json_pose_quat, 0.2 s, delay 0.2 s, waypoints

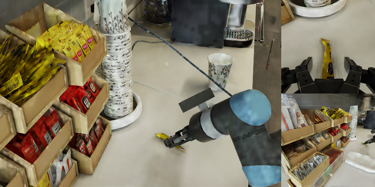R 472 -240 40, 59 -38 -71, -54 -84 0, 59. Camera 345 498 640, 25 -81 -53, -95 -30 0
{"arm": {"position": [0.472, -0.240, 0.040], "rotation": [0.106, 0.887, -0.264, 0.363], "gripper": 0.059}}

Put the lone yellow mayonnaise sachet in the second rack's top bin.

{"arm": {"position": [0.481, -0.245, 0.024], "rotation": [0.105, 0.888, -0.260, 0.363], "gripper": 0.010}}
